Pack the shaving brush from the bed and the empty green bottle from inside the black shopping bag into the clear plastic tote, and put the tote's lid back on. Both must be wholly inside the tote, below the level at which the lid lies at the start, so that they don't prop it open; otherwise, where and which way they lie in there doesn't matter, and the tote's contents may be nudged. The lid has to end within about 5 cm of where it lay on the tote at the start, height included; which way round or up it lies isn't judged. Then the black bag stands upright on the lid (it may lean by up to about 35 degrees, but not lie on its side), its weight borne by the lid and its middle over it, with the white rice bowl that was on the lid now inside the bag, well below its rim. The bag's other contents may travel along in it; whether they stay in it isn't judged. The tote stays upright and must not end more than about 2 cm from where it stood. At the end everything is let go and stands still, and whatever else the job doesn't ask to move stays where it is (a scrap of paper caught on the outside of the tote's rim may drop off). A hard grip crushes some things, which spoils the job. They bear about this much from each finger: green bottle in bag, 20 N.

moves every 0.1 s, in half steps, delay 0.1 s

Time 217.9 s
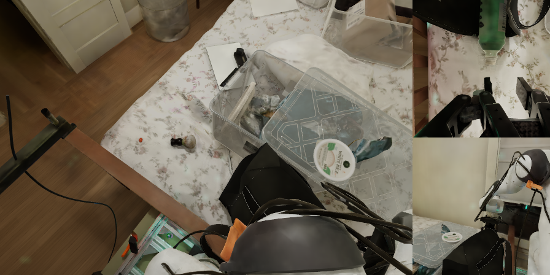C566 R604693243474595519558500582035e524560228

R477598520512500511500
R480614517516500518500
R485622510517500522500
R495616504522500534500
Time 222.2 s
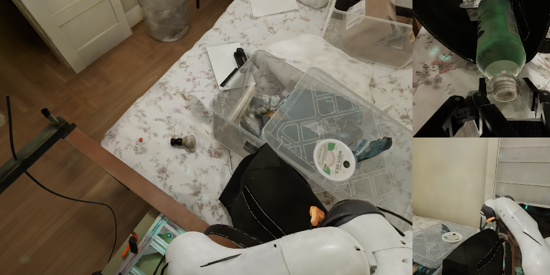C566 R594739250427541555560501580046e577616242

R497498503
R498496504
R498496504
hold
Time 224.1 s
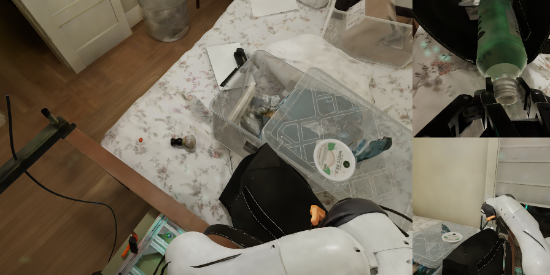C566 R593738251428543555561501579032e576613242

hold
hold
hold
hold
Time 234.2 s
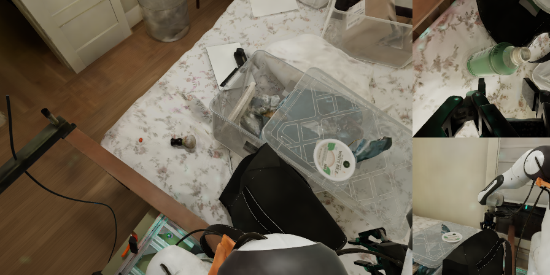C566 R605682244471595512477481595048e520559224

R507504517537376497500
R506504522537376497500
R503504524538376498500
R500504527541378498500
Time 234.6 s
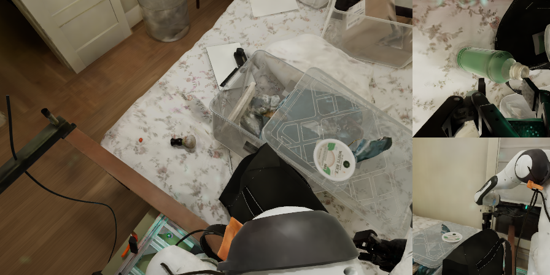C566 R606683246466594507425468558048e524561230

R497504527541378498500
R494506527543378500500
R490506525544378499500
R484508524544378499500
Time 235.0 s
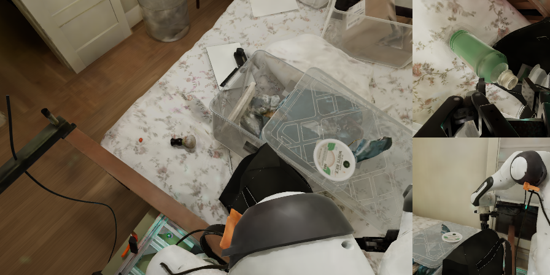C566 R604684250463593503407463495048e526561233

R480510523541378498500
R472516519538382498500
R465522518537386497500
R464524516533402498500
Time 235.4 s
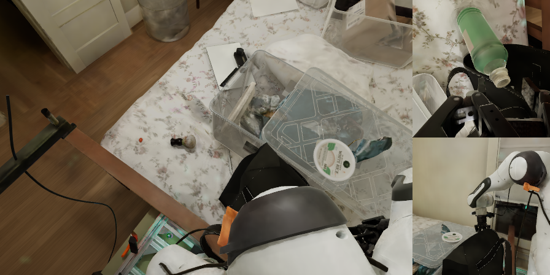C566 R601685254462592499429470436048e526562235

R467522513530416495500
R478514508522444494500
R486506505515468492500
R491498502510484494500
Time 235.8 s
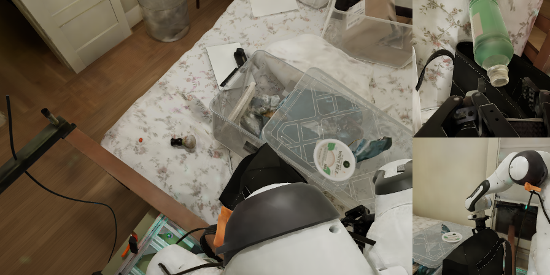C566 R597689256461592494460478411048e525562236

R494496502509492492500
R496496501508496493500
R496496501508496493500
R493496501506498495500
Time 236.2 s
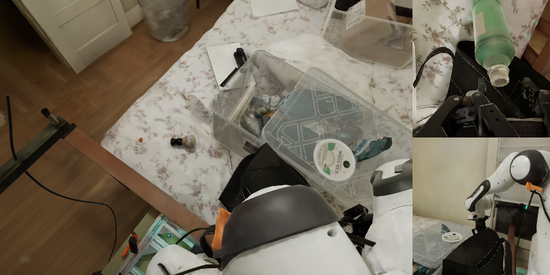C566 R597689256462592495463479409048e525561235

R494498500
R496498501
hold
hold
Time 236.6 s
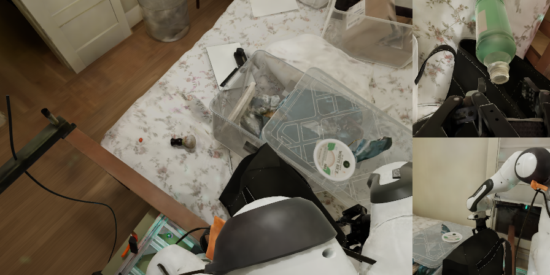C566 R596688256464593497464483408048e523560232

R504502499
R504504499
R504504499
R500518497
R493534495
R489544496
R485550498
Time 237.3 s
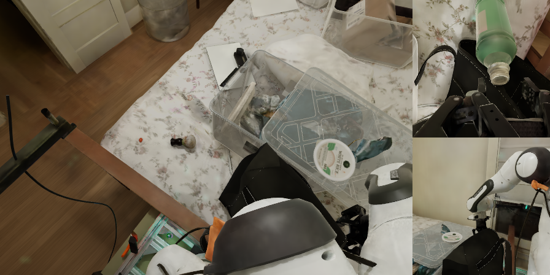C566 R595690256465594497464483408048e523560232

R487546501
R488542505
R488538508
R488536513
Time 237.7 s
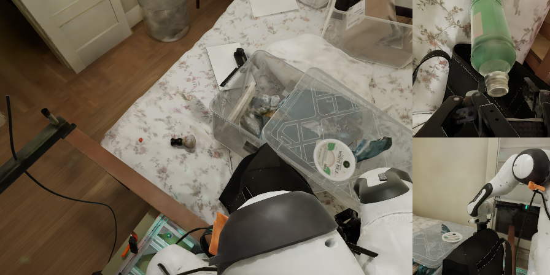C566 R593696254465594495464482409048e524561234

R491526514
R495518515
R498510515
R499508514
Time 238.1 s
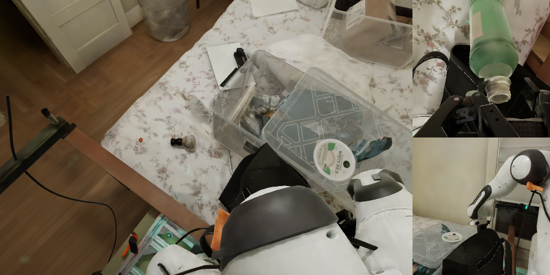C566 R592699254465594495464481409048e525561235

R499506514
R499506514
R499506511
R501506507
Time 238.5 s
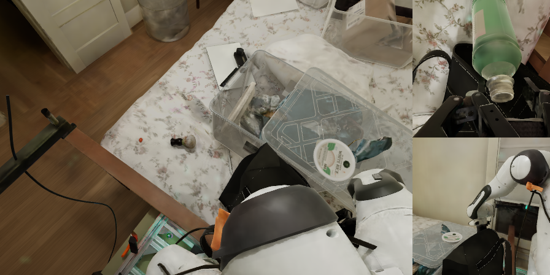C566 R592699255465593496464482409048e525561235

R503504503
hold
R503498500
R504496502
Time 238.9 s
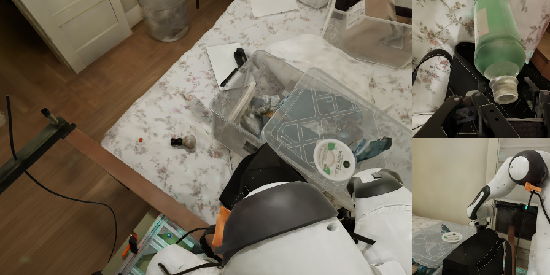C566 R591700256464593497464483408048e525562236

R504496502
R504496502
hold
hold
hold
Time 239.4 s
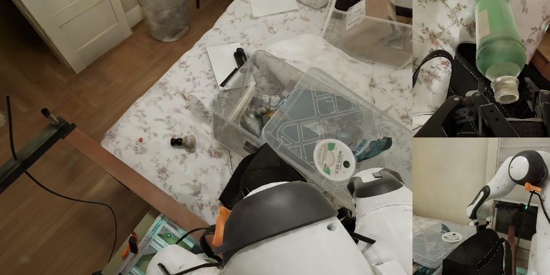C566 R592700256465593497464483408048e525562236

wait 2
R497498497
R496496498
R496496498
R496496498
R496496498
R496496498
R496496498
R496496498
R497496497
R499496498
R499496498
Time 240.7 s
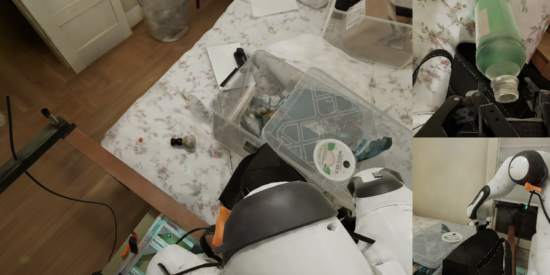C566 R592700256464593497464483408048e525562236

R502496499
R502496499
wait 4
R499498498500500500484
R499500498500500500484
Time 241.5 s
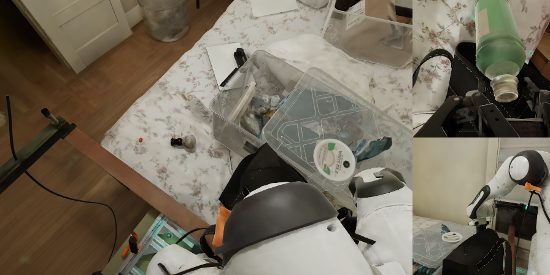C566 R592699256464593497464483408046e525562236

R499500498499500498487
hold
hold
hold
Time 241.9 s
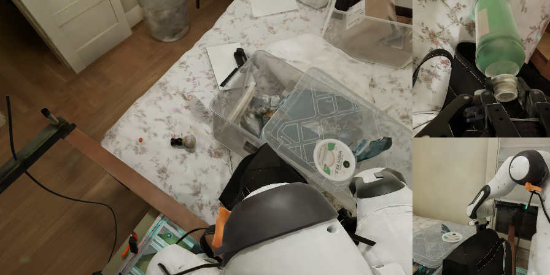C566 R592699256464593497464483408032e525562236

hold
hold
hold
hold
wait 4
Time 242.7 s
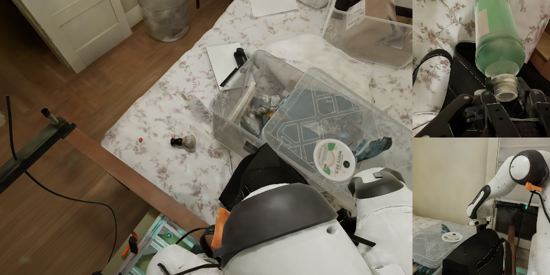C566 R592699256464593496464482409032e525562236

hold
hold
hold
hold
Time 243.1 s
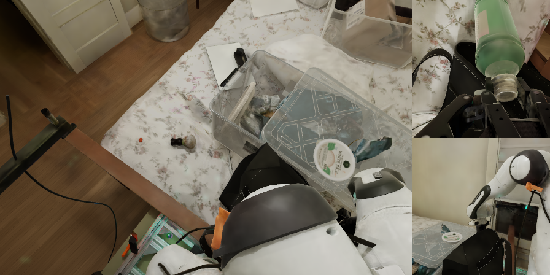C566 R592699256464593496464482409032e525561235

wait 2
R506498492503500497500
R512496484508502493500
R517492474511504491500
R521490466512504489500
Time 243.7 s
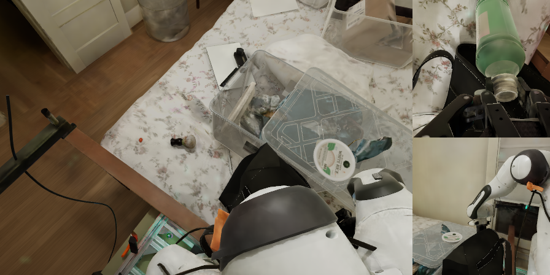C566 R593699256466594498462484409032e524561234

R522488462515504490500
R522486462516502488500
R521488463516502488500
R519488464518502490500
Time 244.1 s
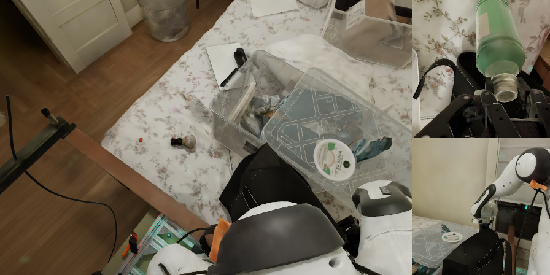C566 R595698252471596503459490409032e523560231

R514492474515500492500
R510494484512498495500
R505496493509498498500
R504498499507498499500
